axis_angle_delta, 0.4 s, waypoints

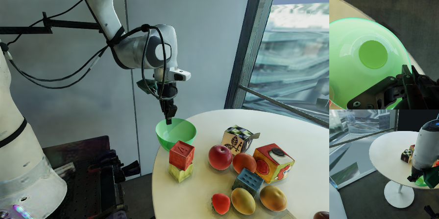R 440 130 77, 0 -16 -99, 0 99 -16, 4. Camera 226 -362 429, 33 81 -48, 93 -36 2

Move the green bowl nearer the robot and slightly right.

position: -0.1 0.0 -0.1; rotation: -0.89 0.38 -0.25 0.6; gripper: 4.4
